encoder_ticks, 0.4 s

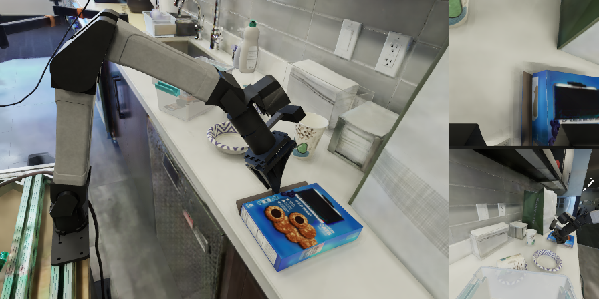R joints -9 103 78 -26 10 -23, 430 -114 31, 57 -26 -77, 7 -93 37, 28. Camera 111 -522 463, 35 75 -56, 92 -37 9
1947,3219,2930,1749,2159,1783,28

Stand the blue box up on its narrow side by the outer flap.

1947,3224,2936,1737,2157,1785,28
